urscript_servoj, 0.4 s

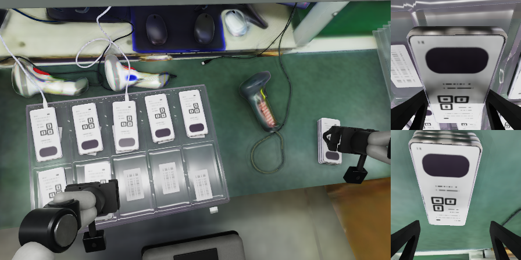R joints -59 52 -70 -66 -77 -39 -18, 502 -376 76, 34 -8 -94, 20 98 -1, 74. L joints -51 60 -64 -90 -80 -44 -26, 446 290 60, 26 -1 -97, 2 100 0, 62. Camera 400 165 772, 23 -18 -96, -15 -98 15
servoj([-1.0366, 0.9028, -1.2186, -1.1484, -1.3408, -0.6804, -0.3063]) # right
rq_move(44) # right
servoj([-0.8964, 1.0491, -1.1138, -1.5759, -1.3912, -0.7741, -0.4482]) # left
rq_move(80) # left

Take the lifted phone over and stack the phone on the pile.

servoj([-1.1567, 0.9899, -1.3502, -1.4155, -1.4666, -0.6467, -0.2894]) # right
rq_move(40) # right
servoj([-0.9851, 1.0562, -1.1653, -1.7411, -1.5381, -0.8094, -0.4293]) # left
rq_move(196) # left
